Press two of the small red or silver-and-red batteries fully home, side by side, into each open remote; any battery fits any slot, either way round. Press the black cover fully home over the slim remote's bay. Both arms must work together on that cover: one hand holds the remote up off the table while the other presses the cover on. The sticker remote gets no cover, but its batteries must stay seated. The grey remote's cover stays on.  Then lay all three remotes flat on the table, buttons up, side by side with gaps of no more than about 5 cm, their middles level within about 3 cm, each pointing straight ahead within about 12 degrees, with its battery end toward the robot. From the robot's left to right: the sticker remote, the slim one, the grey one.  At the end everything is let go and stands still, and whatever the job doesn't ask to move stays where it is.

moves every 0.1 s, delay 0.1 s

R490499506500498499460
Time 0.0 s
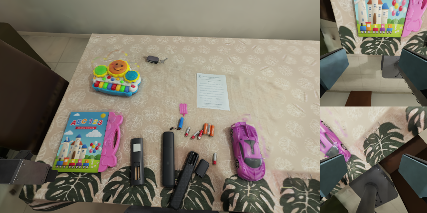C561 R619616236504597526574514435082e595600193 L412614257499600500600501499083e408587214

R481498511500496498460
R466497519500492498460
R456496525500491497476e492495503
R452495528501490496487e495494506
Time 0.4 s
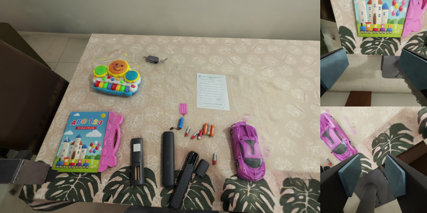C561 R608614243504596527580513441033e590598193 L412614257499600500600501499083e408587214

R455495528501489495495
R453500528500490496500
R452505528500490496500
R455518525501490496500e501497504
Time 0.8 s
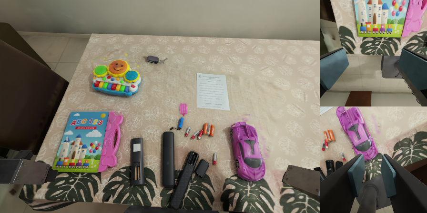C561 R587613256506595529589508455025e585594196 L412614257499600500600501499083e408587214

R460528524501491496500e505500502
R465536521499492496500
R466539521500492496500
R468537519500493497500
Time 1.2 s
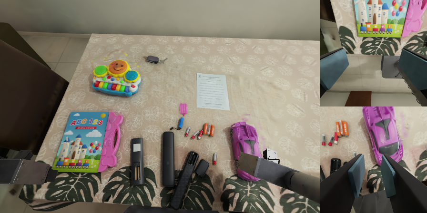C561 R569625268506594533595505468025e585593198 L412614257499600500600501499083e408587214

R470535517499494497500e504493512
R476529515500495497500e506492514
R485524513500496497500
R490518508500497498500
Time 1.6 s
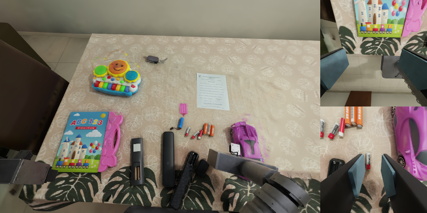C561 R556639275506594533597501477025e584590201 L412614257499600500600501499083e408587214

R494514504
R498514501e510498507
R501514500e514499508
R506508501
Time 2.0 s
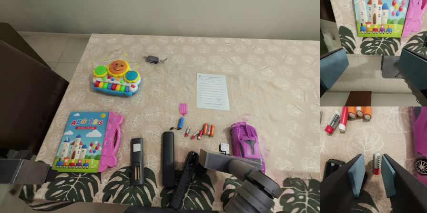C561 R552645277506594533598501479025e584588203 L412614257499600500600501499083e408587214

R504503499
R503502499
R502502500
R502501500
R503501499
hold
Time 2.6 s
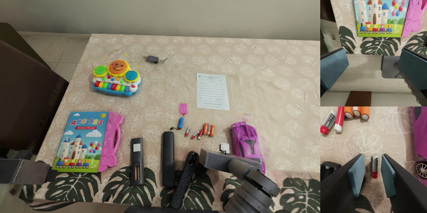C561 R553646277507594534598500479025e586588204 L412614257499600500600501499083e408587214

hold
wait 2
R501504501
R501508501
R502510500
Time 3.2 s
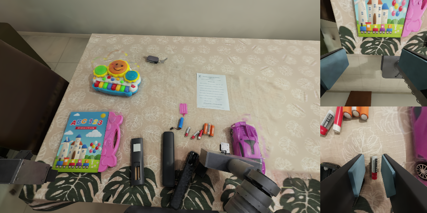C561 R553647278507594534598501479025e586588204 L412614257499600500600501499083e408587214

R502510500e510498506
R502506500e509497507
R504501502
R500500500500500499475
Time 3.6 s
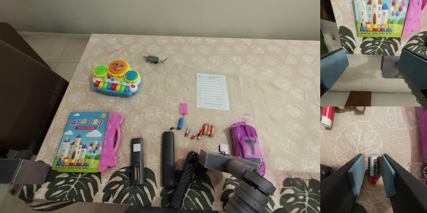C561 R554650277507594533598500479025e589588205 L412614257499600500600501499083e408587214

R500500500500500499475
R500500500500500500490
R500500500500500500491
R500500500500500500491
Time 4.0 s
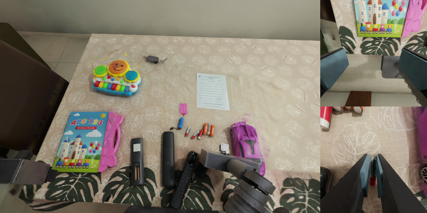C561 R554650278508594534598500479009e588588205 L412614257499600500600501499083e408587214

R500500500500500500491
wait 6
R500487500
R500475500
R485475503504506501491
R472479505508512502491e482487506
R465487504509514502491e476484505
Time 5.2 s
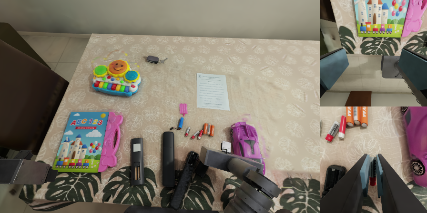C561 R551642278509593536596501472009e586586206 L412614257499600500600501499083e408587214

R466494505509515501491
R472499502507510501491
R483500503505506499491
R488505499502503499491e493481512
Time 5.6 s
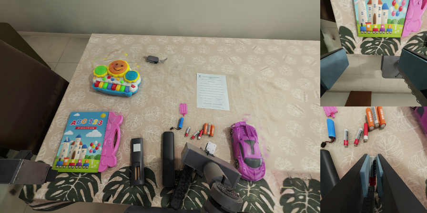C561 R537640279514589543589508455009e578578210 L412614257499600500600501499083e408587214

R492505500
R496503499
hold
hold
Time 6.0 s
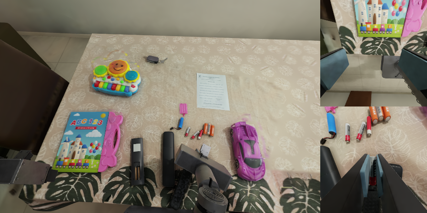C561 R534642278516588544589507454009e576572213 L412614257499600500600501499083e408587214

hold
R497504499500501501491
R493507497500502501491
R493506498
R493505500501501499491
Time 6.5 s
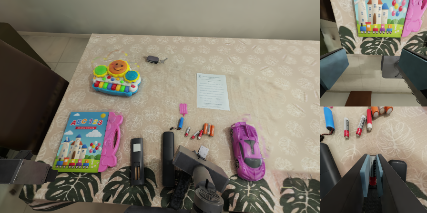C561 R532644277516589544587508452009e574570214 L412614257499600500600501499083e408587214

R496502500
R502497504
Re501504498
Re502506498
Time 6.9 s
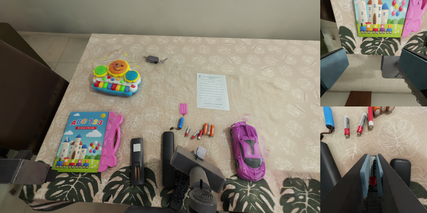C561 R531645277517588544587508451009e572563217 L412614257499600500600501499083e408587214

Re502506498
R500500500500500500514
R500500500500500500507
hold
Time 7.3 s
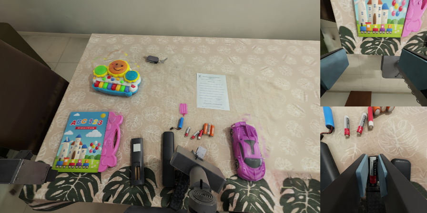C561 R531645277517588544587508451016e572563217 L412614257499600500600501499083e408587214

hold
hold
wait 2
R499496500
R498493500
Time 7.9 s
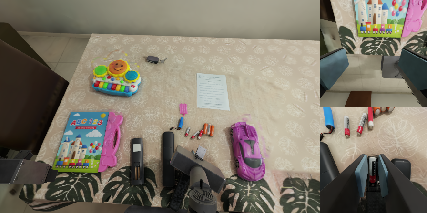C561 R531645277517588544587508451016e572563217 L412614257499600500600501499083e408587214

R498492500
R498492499
R502495504500499500484e505506499
R506499510500499500484e505509498
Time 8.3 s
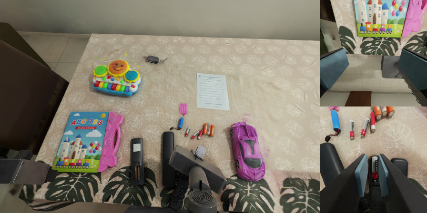C561 R530641278517588545588508452009e572561218 L412614257499600500600501499083e408587214

R507504507
R506502508
R503504504
R500508500
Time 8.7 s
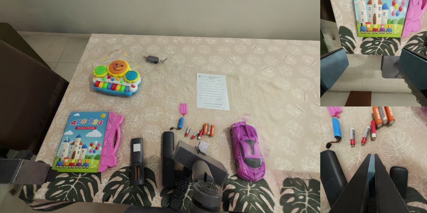C561 R533642281516588545587508452000e573563218 L412614257499600500600501499083e408587214

R498508496
R498506494
R498505496
R499505498
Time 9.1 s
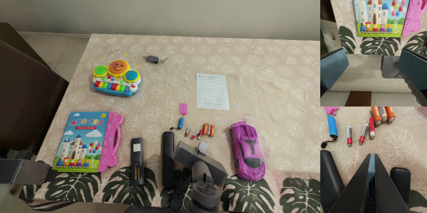C561 R533644281517587546587508452000e573564217 L412614257499600500600501499083e408587214

R500504499
R499504498
R499505498
R499506498
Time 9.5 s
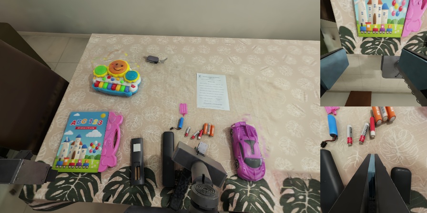C561 R533644281517587546588508452000e572562217 L412614257499600500600501499083e408587214

R498506498
R500500500500500500500
R500500500500500500500
R499503501
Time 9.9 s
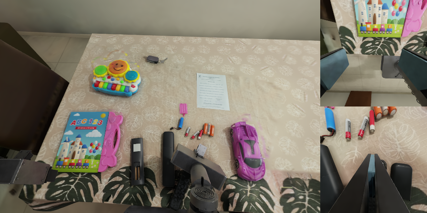C561 R532645280516587546588508452000e572562218 L412614257499600500600501499083e408587214

R500503498
hold
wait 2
R499491503501498499500
R499481505502497499500
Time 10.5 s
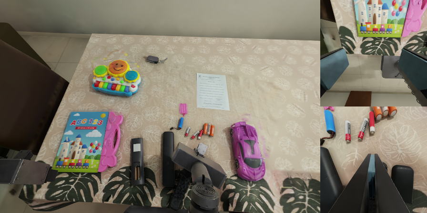C561 R532645280516588546588509453000e573562218 L412614257499600500600501499083e408587214

R496486519506487497500
R495495532510479495500e512511501
R496499534512477494531e513517498
R495503532511477494531
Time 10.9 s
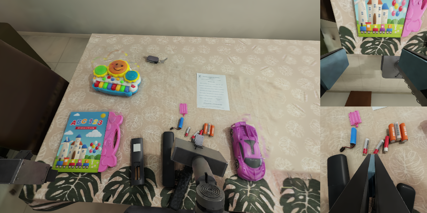C561 R530639290509581558597508475006e576562220 L412614257499600500600501499083e408587214

R497502528509481494519
R498501524508484495500
R498503517506488497500
R500506512504492498500e502513493
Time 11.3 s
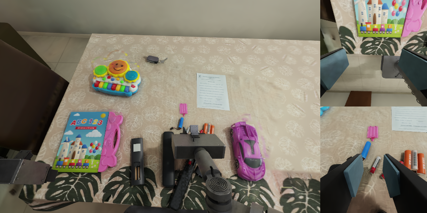C561 R527640301496572569600502503030e580566220 L412614257499600500600501499083e408587214

R500510506502496499500e496515489
R501514500
R499508499
R499502499
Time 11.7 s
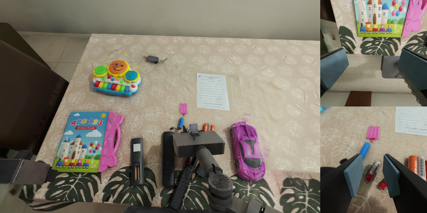C561 R528644304494570571600500508030e580570217 L412614257499600500600501499083e408587214

hold
hold
R500504500
R500509500
R500511499499499499500
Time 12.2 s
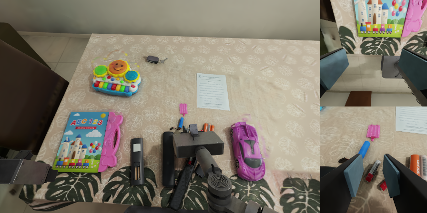C561 R528645304494570571600500508030e578571216 L412614257499600500600501499083e408587214

R500511498
R500506499
hold
R500500500500500500469
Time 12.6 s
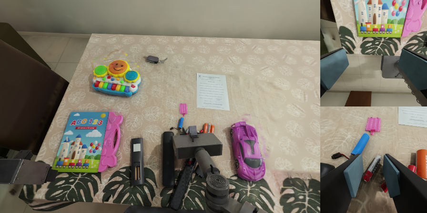C561 R528649304494571570600500509030e575572213 L412614257499600500600501499083e408587214

R500500500500500500469
R500500500500500500485
R500500500500500500491
R500500500500500500491
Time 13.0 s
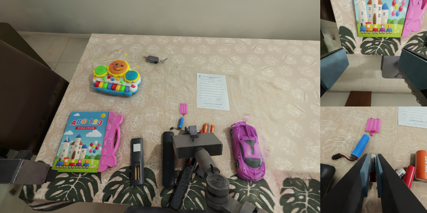C561 R528648304494571571600500509009e575572213 L412614257499600500600501499083e408587214

R500500500500500500491
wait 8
R500490500
R500479500
R502475493499505501491
R504477483498509503491
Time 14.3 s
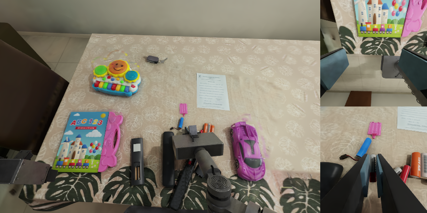C561 R529644302495571570600499508009e580570217 L412614257499600500600501499083e408587214

R504488469496514505491
R508496460495519506491e504512493
R505499455494520507491e500517488
R506502454493521507491
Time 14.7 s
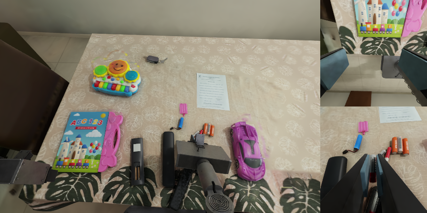C561 R532639289507575566598506483009e584571218 L412614257499600500600501499083e408587214

R505501459495518506491
R504500463495516505491
R503502473496513504491
R501504482497510504491
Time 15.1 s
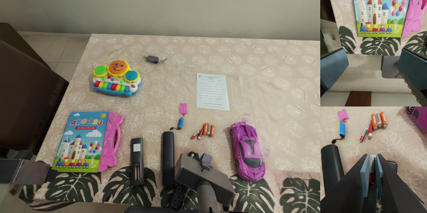C561 R534639272517581557590512457009e582575215 L412614257499600500600501499083e408587214

R500506495498505502492
R498508505
R499504505
hold
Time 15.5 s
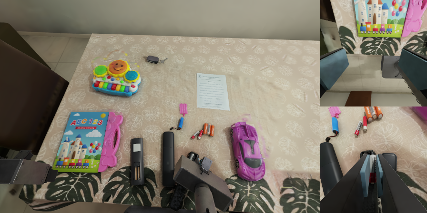C561 R534641271518582554586513451009e580576213 L412614257499600500600501499083e408587214

hold
hold
R500502503
R499504506
R499505507
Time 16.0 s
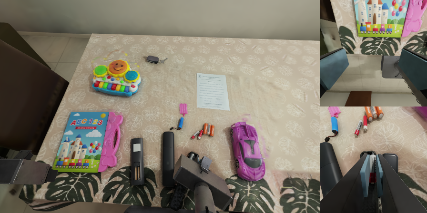C561 R533642272518583554586513451009e580575213 L412614257499600500600501499083e408587214

R499505507501500500492
R499505507
R499505507
R499502504
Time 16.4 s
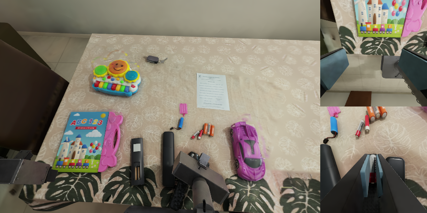C561 R533644275518582554586514451009e578575212 L412614257499600500600501499083e408587214

hold
hold
hold
hold
R501500500500499500514
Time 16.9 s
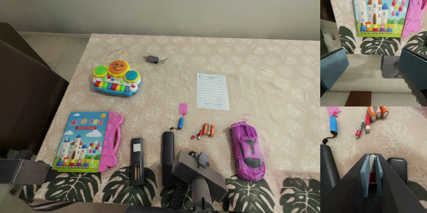C561 R533645275518582554586514451009e577575212 L412614257499600500600501499083e408587214

R500500500500499500507
hold
hold
hold
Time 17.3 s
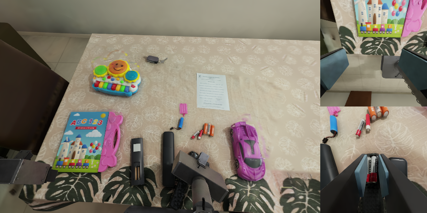C561 R533645275517582554586514452016e577575212 L412614257499600500600501499083e408587214

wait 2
R500496500
R501493500
R500492500
R500492501
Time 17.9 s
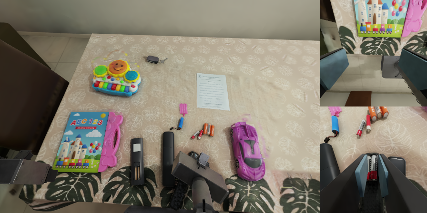C561 R533643275517582554587513452016e578575212 L412614257499600500600501499083e408587214

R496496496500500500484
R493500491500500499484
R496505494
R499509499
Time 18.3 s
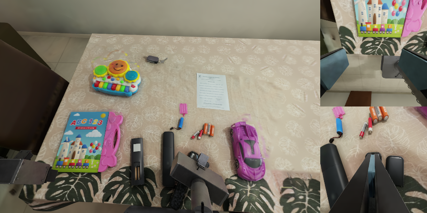C561 R531642273518582554587513452000e577574213 L412614257499600500600501499083e408587214

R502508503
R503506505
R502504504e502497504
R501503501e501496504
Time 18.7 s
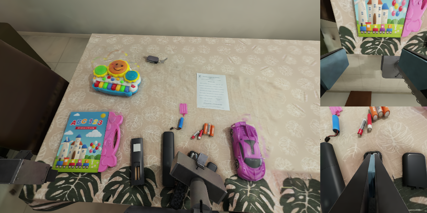C561 R532644275518582555587513452000e576574212 L412614257499600500600501499083e408587214

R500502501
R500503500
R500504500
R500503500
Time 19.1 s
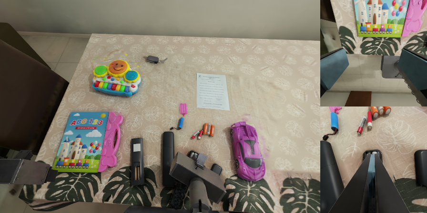C561 R531646275518582555587513453000e576574212 L412614257499600500600501499083e408587214

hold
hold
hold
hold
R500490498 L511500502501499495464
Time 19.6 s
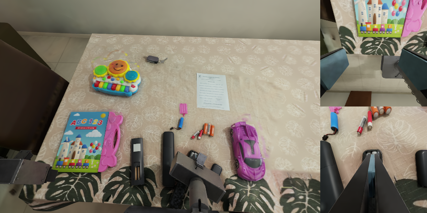C561 R531646275518582555587513453000e576573212 L412614257499600500600501499083e408588214

R499479497499498500500 L523500503503498490464
R488484479493490500500 L539500506505496482478
R479493462487484499500 L550500508507494477494
R475499454485482499540 L556500508507494475500
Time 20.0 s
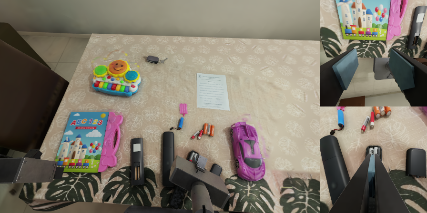C561 R529641268514586550591508460000e578572215 L424614259518598506598482503049e414590212

R474500453485481499540 L559500508507494473500
R477500459487483499540 L559500508507493473500e523517475
R481499466489486499536 L559500508507493473500e521519470
R486502476492490499520e492502494 L555501506507494475500
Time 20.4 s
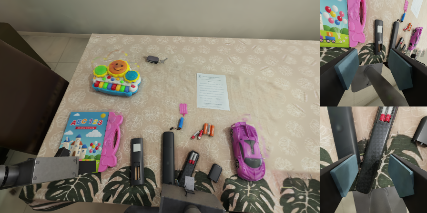C561 R519642250505594532599501484055e577572214 L450614263554582520583444508048e425596204

R490505484495493500506e493504493 L552501505506495476500
R495510491497497500500 L543501504505496480500e512513470
R499512497 L535501504504496484500e502512473
R500507499 L525502502502497489500
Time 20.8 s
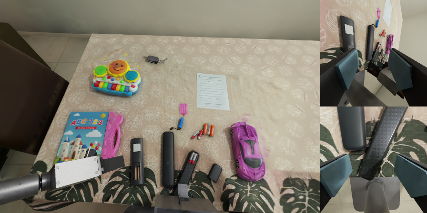C561 R515644244502596527600500493067e575572213 L470613266575558532559419507047e433602192

L519502501502498491500
L511500500501499495500e495505491
L503501499e490503497
hold
